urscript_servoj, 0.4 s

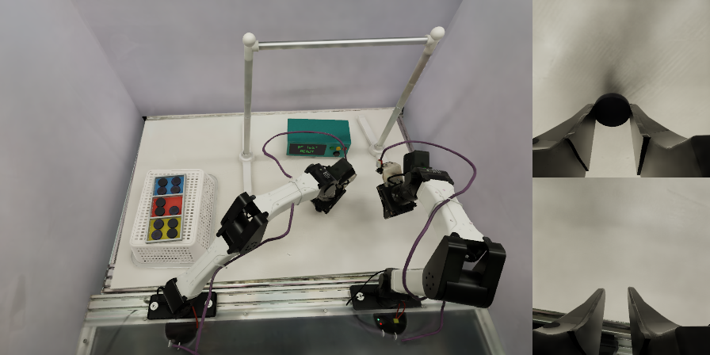R joints -12 78 55 -54 -7 -27, 233 -350 98, 23 7 -97, 27 -96 -1, 22. L joints -57 144 131 -56 -3 -10, 296 -150 40, 24 -27 -93, -73 -68 1, 28. Camera -112 48 926, 52 -1 -86, -4 -100 -1
servoj([-0.2124, 1.3577, 0.9630, -0.9466, -0.1242, -0.4678]) # right
rq_move(190) # right
servoj([-1.0015, 2.5210, 2.2865, -0.9754, -0.0595, -0.1778]) # left
rq_move(171) # left

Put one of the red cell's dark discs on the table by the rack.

rq_move(194) # right
servoj([-1.0187, 2.6137, 2.3665, -0.9607, -0.0701, -0.1781]) # left
rq_move(202) # left
